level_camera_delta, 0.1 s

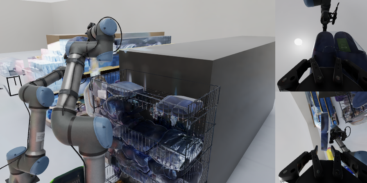R -295 71 1213, -54 22 81, -6 95 -30, 52. L -396 138 1350, 39 -85 -35, 87 20 46, 58. Camera 1648, 0 31 95, 100 0 0

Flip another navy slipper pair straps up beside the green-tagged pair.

R510504493499500499523 L502499500479498504461
